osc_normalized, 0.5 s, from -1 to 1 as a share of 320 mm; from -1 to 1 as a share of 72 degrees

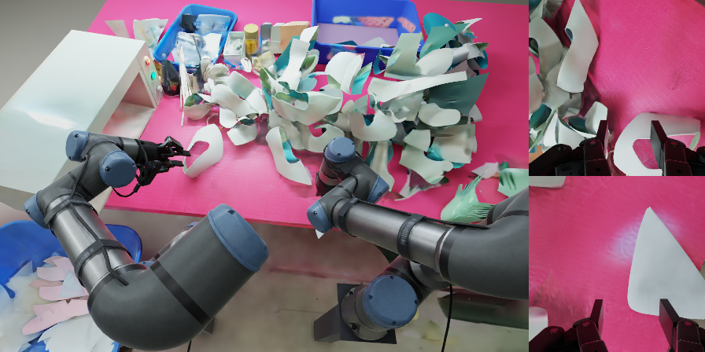R 345 -176 50, -1 0 -100, -97 -22 1, 51. L 388 283 210, 39 -59 -70, -41 57 -71, 40. Camera -140 3 1012, 51 2 -86, 6 -100 1

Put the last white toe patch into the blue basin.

[-0.088, -0.004, 0.017, 0.000, 0.000, 0.339, -0.44, 0.007, -0.027, 0.012, -0.014, -0.015, -0.029, 0.09]
